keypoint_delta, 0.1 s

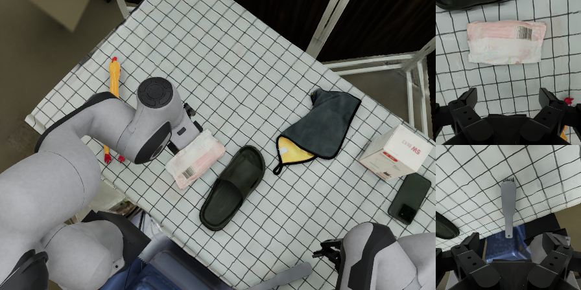R 258 1060 -95, -50 85 -19, 36 0 -93, 85. L -120 1099 268, 0 100 0, -74 0 -67, 85. Camera 1237, 0 98 21, 100 0 0

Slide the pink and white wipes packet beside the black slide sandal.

done
